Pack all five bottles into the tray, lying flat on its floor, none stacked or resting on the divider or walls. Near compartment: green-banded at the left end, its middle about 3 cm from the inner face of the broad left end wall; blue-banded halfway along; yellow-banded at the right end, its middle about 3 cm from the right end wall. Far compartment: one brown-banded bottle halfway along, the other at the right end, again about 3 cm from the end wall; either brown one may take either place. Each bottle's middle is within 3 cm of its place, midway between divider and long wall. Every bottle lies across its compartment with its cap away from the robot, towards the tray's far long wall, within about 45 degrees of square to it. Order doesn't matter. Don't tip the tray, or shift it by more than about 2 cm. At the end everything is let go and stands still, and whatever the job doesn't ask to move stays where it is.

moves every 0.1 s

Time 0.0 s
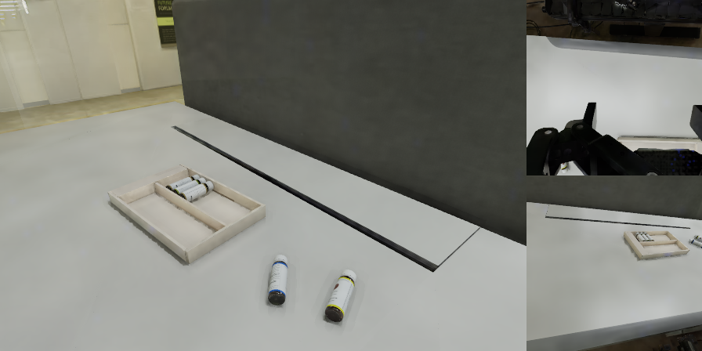C527 R413487327499596473435520573089e320406272

R505505509500500500460
R511509518500500500460
R523521537502499500460
R532531555503499500460
R539542569505499501460
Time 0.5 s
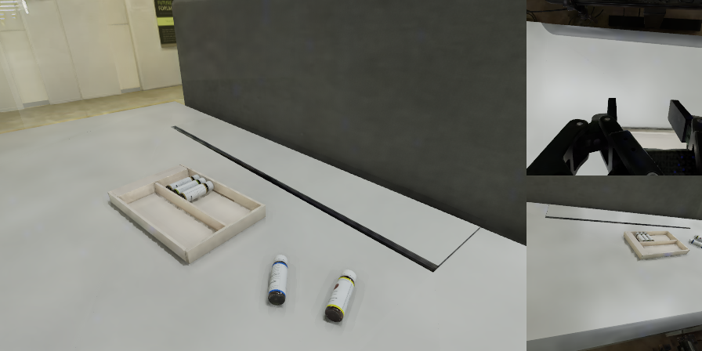C527 R419493334501597475434519572049e327404277

R543550577506499502466
R545556578507499502477
R545559578508499502487
R544561576509499502500
R543563575510499502500
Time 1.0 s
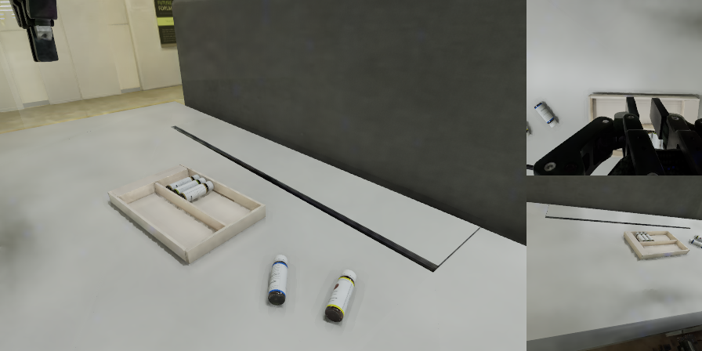C527 R433514359501599484431512571020e350402295

R541565573510498502500
R541567572509498502500
R540569570509498502500
R540572569508497502500
R539575566507497502500
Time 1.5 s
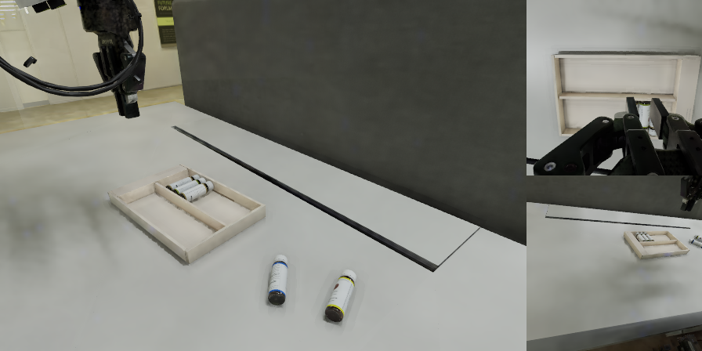C527 R446539381501600494429504571020e373411313

R538578565506497501500
R535576559505498501500
R533573554504499501500
R527558543
R523544534
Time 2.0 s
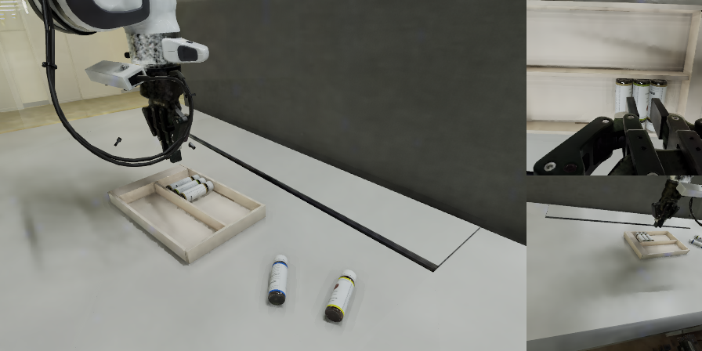C527 R455566397499600498428500569020e390428328

R517525524
R512510517
R509501512
R507497509
R505497507
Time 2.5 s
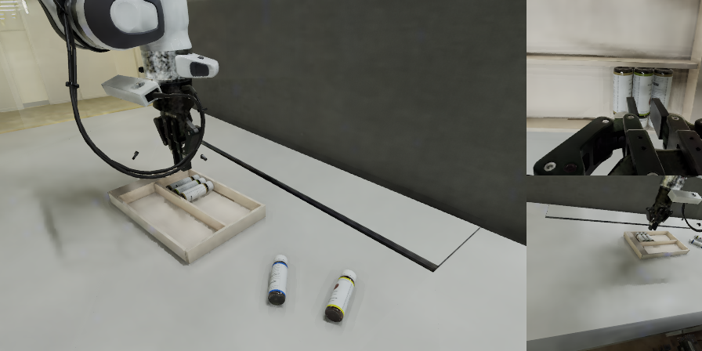C527 R457570401499600499428500569020e394434331

R504498506
R503499505
R502500503
R502501501
hold
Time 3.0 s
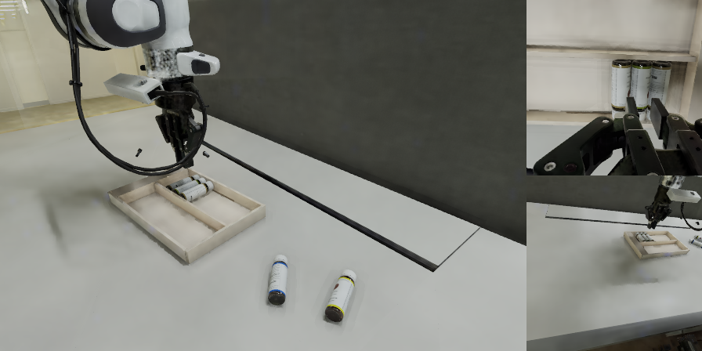C527 R458570402500600500428500569020e394435332

hold
hold
hold
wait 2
R491508508
R484514514
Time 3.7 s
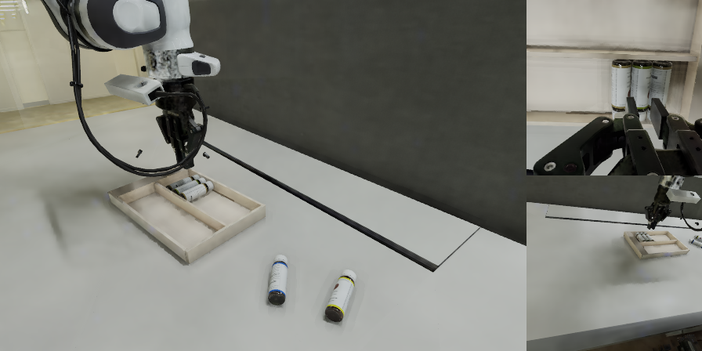C527 R458571403499600500428500569020e393435332

R483516516
R486520516
R492521513
R497520509
R501519506
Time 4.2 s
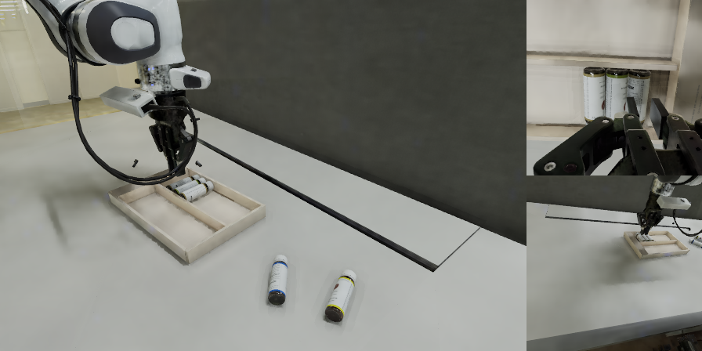C527 R452577407498600499427500569020e393439336

R503516504
R504514503
R503509503
R503508503
R502508503
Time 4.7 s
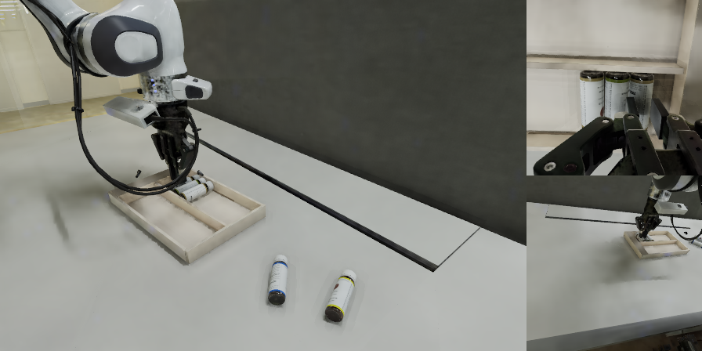C527 R452582407498600499427499569020e394442337

R502507502
R502507502
R503507502
R503506502
R503505502
